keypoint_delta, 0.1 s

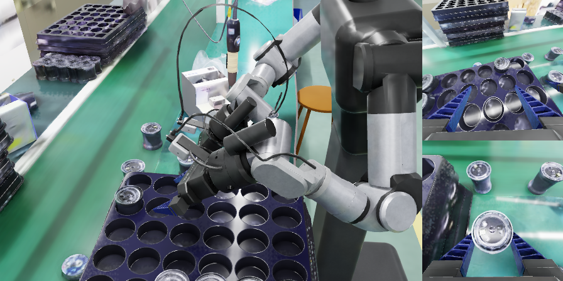R -68 777 988, -64 76 6, 9 0 100, 67. L -100 618 678, -78 56 28, 35 3 94, 103. Camera 838, 0 57 82, 100 0 0

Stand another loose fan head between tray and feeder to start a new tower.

R512513494505501538496501456
